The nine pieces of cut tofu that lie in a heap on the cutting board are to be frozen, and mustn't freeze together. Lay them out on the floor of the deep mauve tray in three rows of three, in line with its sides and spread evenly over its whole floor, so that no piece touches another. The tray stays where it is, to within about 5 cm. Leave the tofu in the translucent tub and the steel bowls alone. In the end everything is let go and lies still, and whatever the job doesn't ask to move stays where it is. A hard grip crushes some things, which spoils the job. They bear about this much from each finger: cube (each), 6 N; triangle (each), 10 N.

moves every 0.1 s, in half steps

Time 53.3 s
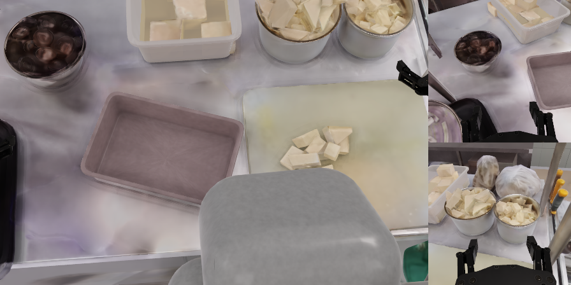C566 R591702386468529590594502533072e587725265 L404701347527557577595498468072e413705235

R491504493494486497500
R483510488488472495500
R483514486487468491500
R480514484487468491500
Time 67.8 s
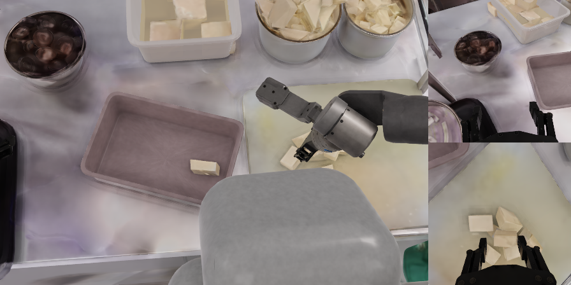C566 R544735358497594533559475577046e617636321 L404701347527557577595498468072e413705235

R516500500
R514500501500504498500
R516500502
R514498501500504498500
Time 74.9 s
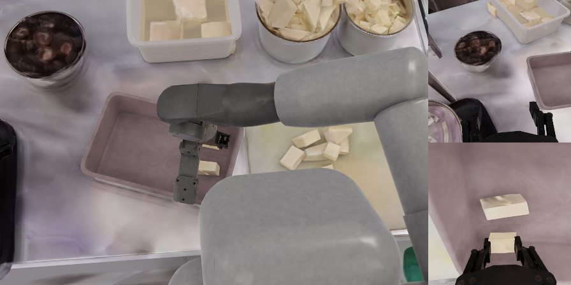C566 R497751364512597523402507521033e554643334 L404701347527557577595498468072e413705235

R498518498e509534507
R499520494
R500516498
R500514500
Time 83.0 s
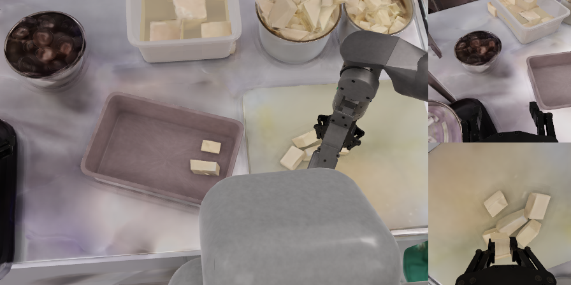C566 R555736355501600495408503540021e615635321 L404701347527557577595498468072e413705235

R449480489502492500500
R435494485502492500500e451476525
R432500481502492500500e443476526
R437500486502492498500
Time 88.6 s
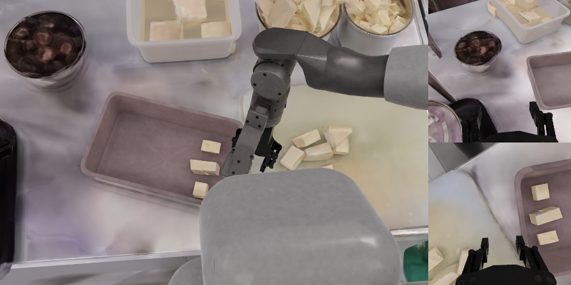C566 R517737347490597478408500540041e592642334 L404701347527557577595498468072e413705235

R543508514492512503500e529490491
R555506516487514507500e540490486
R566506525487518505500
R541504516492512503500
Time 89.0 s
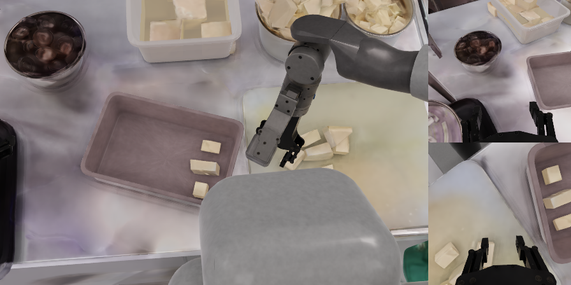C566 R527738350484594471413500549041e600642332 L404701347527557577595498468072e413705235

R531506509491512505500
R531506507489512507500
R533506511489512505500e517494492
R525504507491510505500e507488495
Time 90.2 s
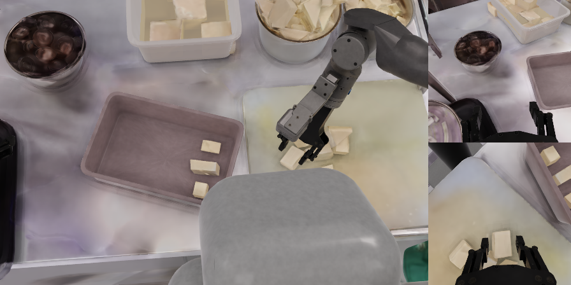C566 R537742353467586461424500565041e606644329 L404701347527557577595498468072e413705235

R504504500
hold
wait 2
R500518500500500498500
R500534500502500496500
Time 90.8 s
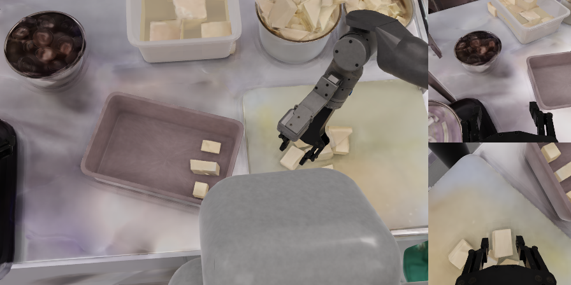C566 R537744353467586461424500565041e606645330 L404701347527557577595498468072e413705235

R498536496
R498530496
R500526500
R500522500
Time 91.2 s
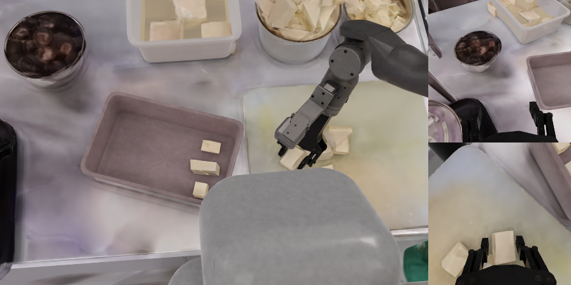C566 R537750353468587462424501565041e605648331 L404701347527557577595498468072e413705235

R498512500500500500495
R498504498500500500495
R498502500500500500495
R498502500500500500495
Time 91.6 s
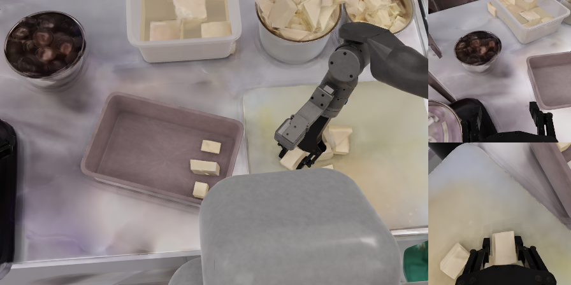C566 R537751353468587462424501565036e604649331 L404701347527557577595498468072e413705235

R498500500500500500495
R498500500500500500495
R498500500500500500495
R500500500500500500495
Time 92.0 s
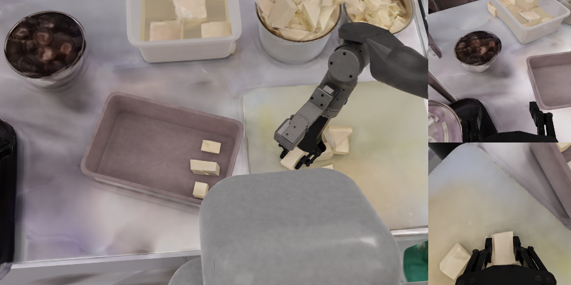C566 R537751353468587462424501565030e604649331 L404701347527557577595498468072e413705235

R500500500500500500495
R500500500500500500495
R500500500500500500495
R500500500500500500495
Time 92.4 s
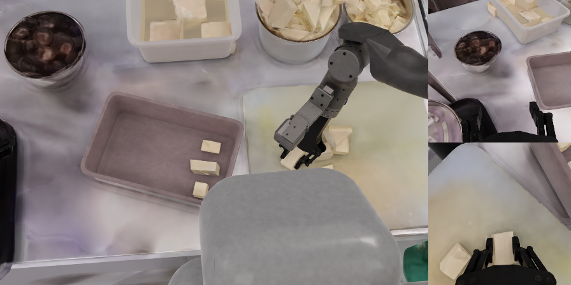C566 R537751353468587462424501565027e604648331 L404701347527557577595498468072e413705235

R500490500500500500509
R500480500
R502462502
R502448502
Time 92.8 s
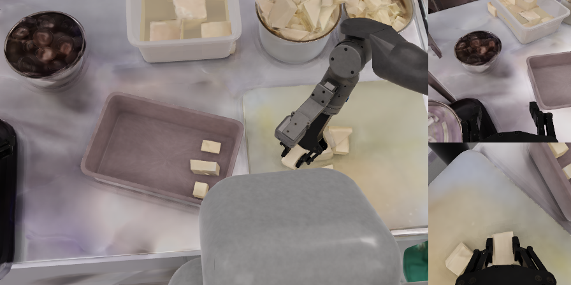C566 R537746352468586461424501565028e605646330 L404701347527557577595498468072e413705235

R500438504
R500436504
R500460504
R502486504
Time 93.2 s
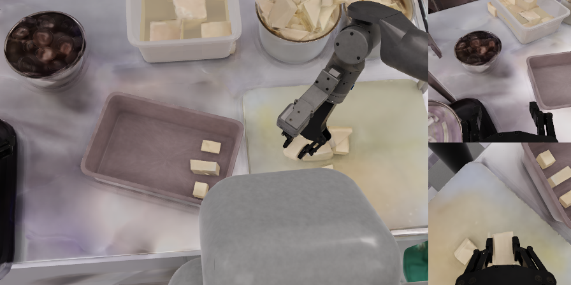C566 R537737353468587462424501565028e608641328 L404701347527557577595498468072e413705235

hold
hold
R492486503502516504500
R481474506501532508500
R459478512503534508500
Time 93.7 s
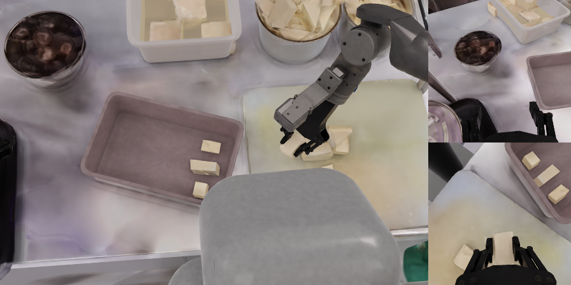C566 R534734354460586468435498576028e611640326 L404701347527557577595498468072e413705235

R438490516503530508500
R451496509501518506500
R451500509502518504500
R438500516504524504500
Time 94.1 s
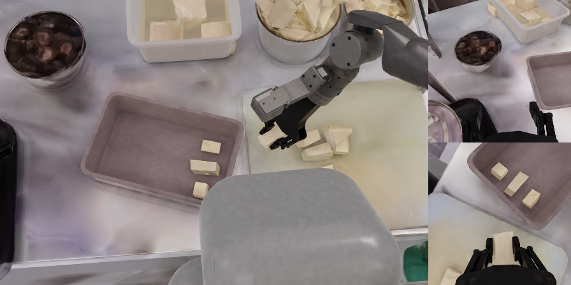C566 R522733358451584478450494587028e610641327 L404701347527557577595498468072e413705235

R437500510504520504500e491520509
R437500510501520506500e491526509
R430500513501524508500
R437500512504522504500
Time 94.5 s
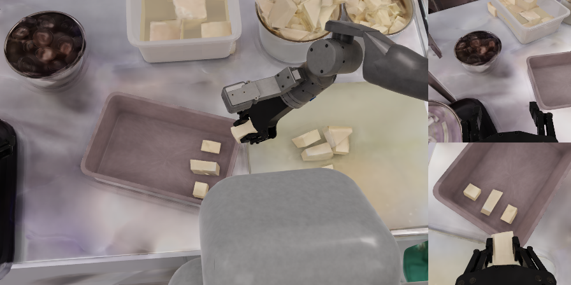C566 R509733361445583489467490594028e607644329 L404701347527557577595498468072e413705235

R435500510504520504500
R431498511503522506500
R437500508504522504500
R437500508504522504500e477536514
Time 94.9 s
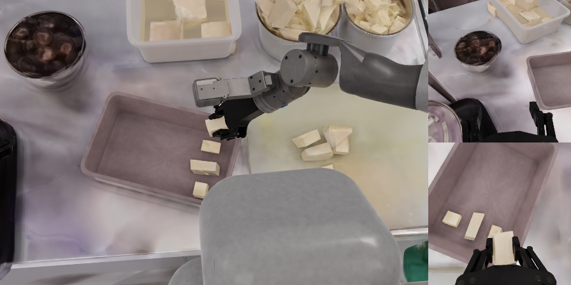C566 R496733365442581502484486598028e602648332 L404701347527557577595498468072e413705235

R431500511504522504500e470544515
R433500507504520504500
R433500509504522504500
R430498513504524504500
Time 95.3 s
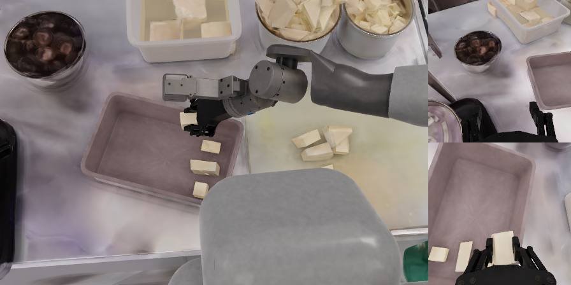C566 R483732368441579516502482598028e595655334 L404701347527557577595498468072e413705235

R435500510504520504500
R435500512506520505500
R432500513506524503500
R435500510504522502500e443556502
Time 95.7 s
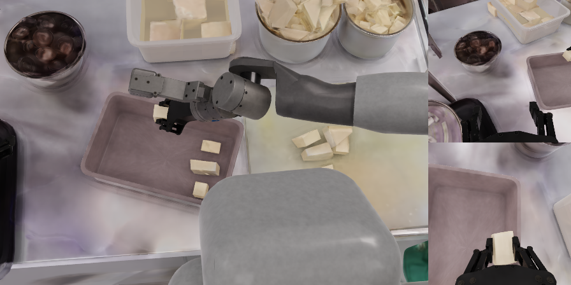C566 R470732372444577529519478596028e584662336 L404701347527557577595498468072e413705235

R433508509504520502500e438564498
R431518511504524504500
R437520506504522504500
R453538503504520502500
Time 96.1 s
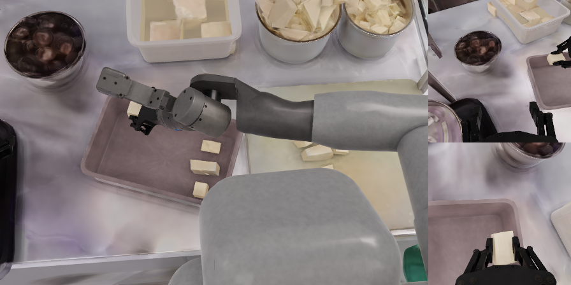C566 R458735375448574542535474590028e571674335 L404701347527557577595498468072e413705235

R463554504504522500500
R470556499502518500500
R480548496500508502500
R492542499
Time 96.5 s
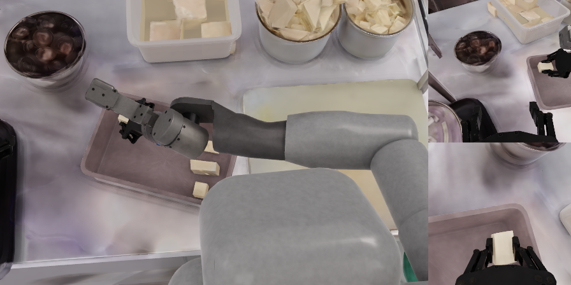C566 R453745376452573548544472585028e563681332 L404701347527557577595498468072e413705235

R498538500
R496530498
R496518498
R498514498e497516492
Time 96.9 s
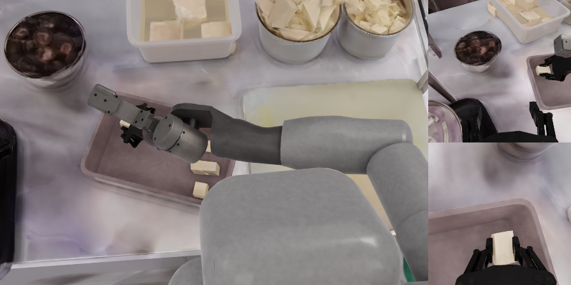C566 R452750377452573549544472585028e562683331 L404701347527557577595498468072e413705235

R498514498e497518492
R498518496
R498514498
R498514498
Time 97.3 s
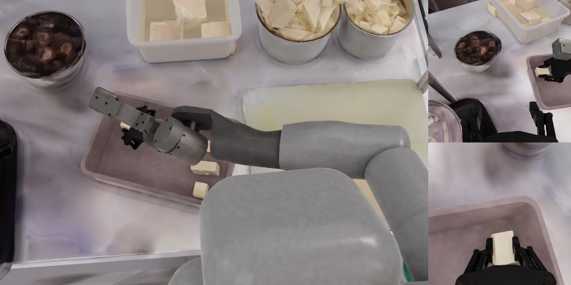C566 R452753376452573548544473585028e561685329 L404701347527557577595498468072e413705235

R498514498
R498510498500500500514
R498506498500500500509
hold
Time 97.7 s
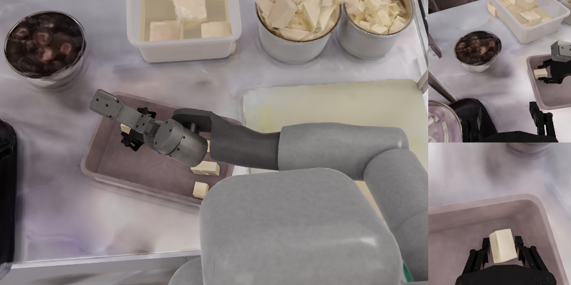C566 R452754376452573548544473585037e561686329 L404701347527557577595498468072e413705235

hold
hold
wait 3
R500482500
R500466500
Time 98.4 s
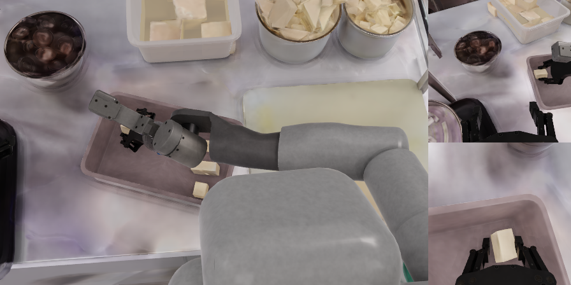C566 R452753375452574548544473586037e562685329 L404701347527557577595498468072e413705235

R506442505
R512432505
R540424502498502500500
R568426499496504498500
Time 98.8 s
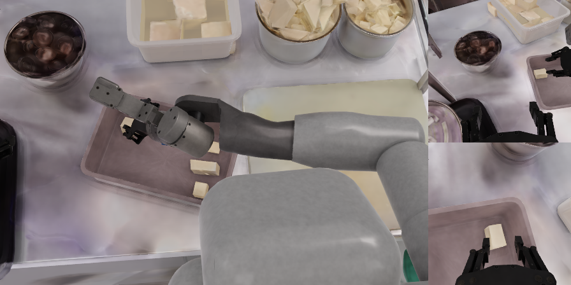C566 R458740375453575547545474586037e567682332 L404701347527557577595498468072e413705235

R580452502496506498512
R573478497496508498512
R575494495494510495508
R549498495494506497500
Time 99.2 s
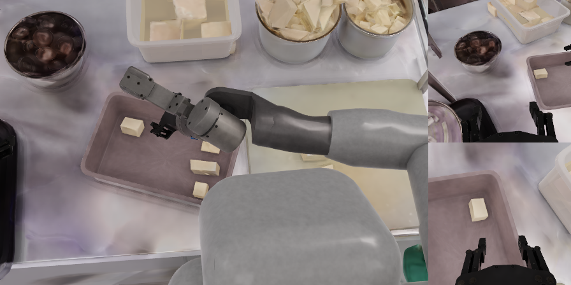C566 R472736374458578547549476584048e580682332 L404701347527557577595498468072e413705235

R549498497492506497500
R563500494490510495500e542476504
R576500500491514493500e550468505
R552494505497508494500
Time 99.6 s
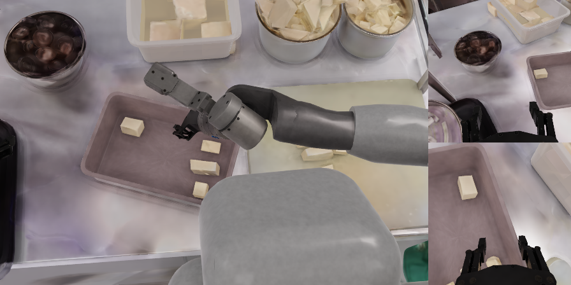C566 R484736373464582544554480582048e588679332 L404701347527557577595498468072e413705235

R550496501494508495500
R565498494488512495500
R577498498487514493500e546462501
R550496499492508495500e530456505
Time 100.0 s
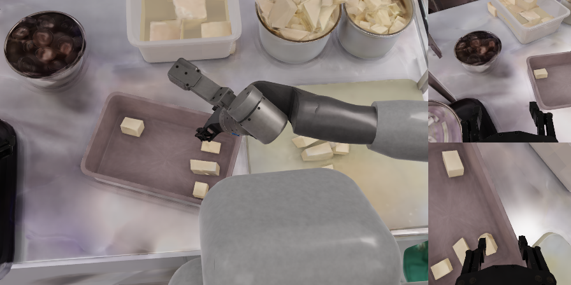C566 R496737371470587539559485579048e595675331 L404701347527557577595498468072e413705235

R552492507495510493500
R565498496488512495500
R576496500487514493500
R552494501492510495500e528460497
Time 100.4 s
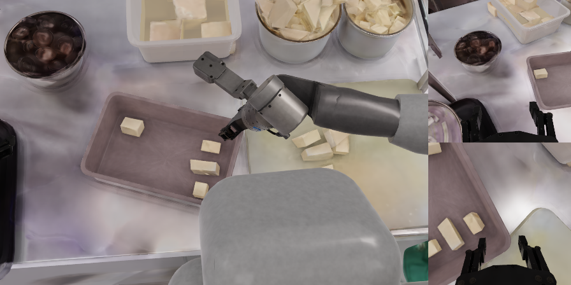C566 R508737370477591534565489575048e602670330 L404701347527557577595498468072e413705235

R548494503494508497500e528456497
R567498497488510495500
R578496500486514495500
R550496501492510495500
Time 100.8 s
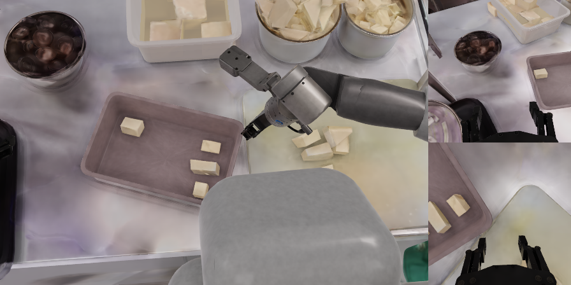C566 R520737369482594527571493571048e609664328 L404701347527557577595498468072e413705235

R550496501492508495500
R565498494488508497500e536466483
R574498499488512497500e540460478
R548496501494508497500
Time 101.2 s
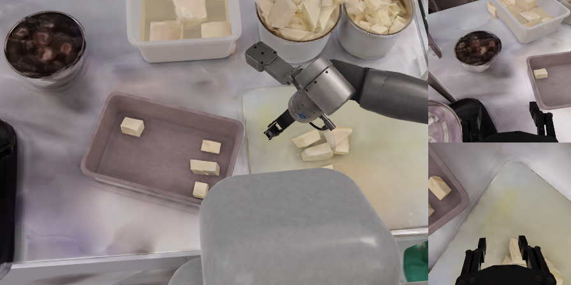C566 R532737368486597521575497566048e615659325 L404701347527557577595498468072e413705235

R538496500494506497500
R541498496492504497500
R542498500494506497500e519472488
R532498499496506500500e515466489
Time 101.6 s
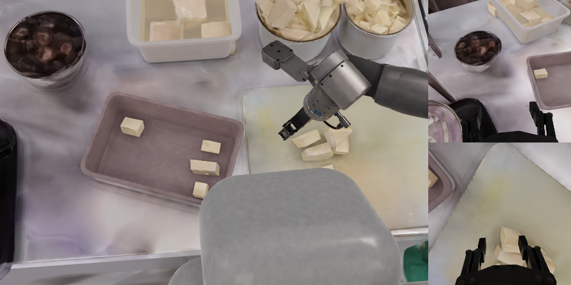C566 R539737367488598517577499564048e618656323 L404701347527557577595498468072e413705235

R522494502
R518496502498502500500
R516498500
R518498500e505476494
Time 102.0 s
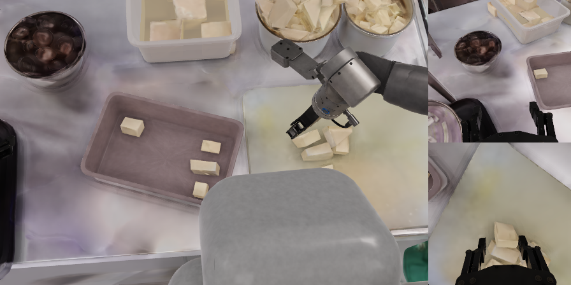C566 R543737367488598515578500563048e620653321 L404701347527557577595498468072e413705235

R516498500498502500500e502470496
R518496504
R516496502
R512498499
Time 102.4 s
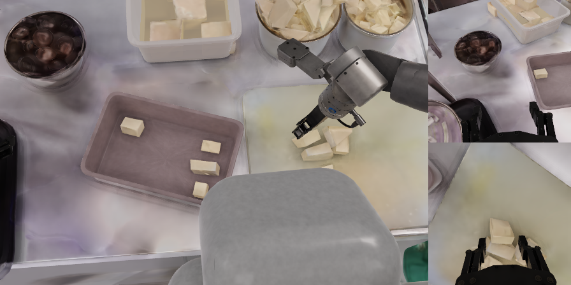C566 R546737367488598515579500562048e621650320 L404701347527557577595498468072e413705235

R506498499e498482500
Re496482502
R502496502
hold
